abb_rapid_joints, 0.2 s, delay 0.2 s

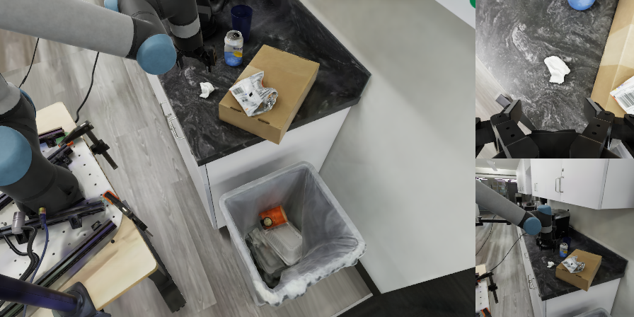R joints -193 -82 117 -130 -82 -53, 522 54 156, 11 11 -99, 65 -76 -2, 76. Camera 207 -575 781, 31 41 -86, 80 -60 0
MoveAbsJ [-192.6,-82.0,117.3,-130.0,-82.3,-52.7], vmax, fine, tool0;
g_MoveTo 76.4;

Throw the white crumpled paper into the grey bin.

MoveAbsJ [-191.6,-72.8,114.9,-136.0,-80.7,-66.8], vmax, fine, tool0;
g_MoveTo 76.6;
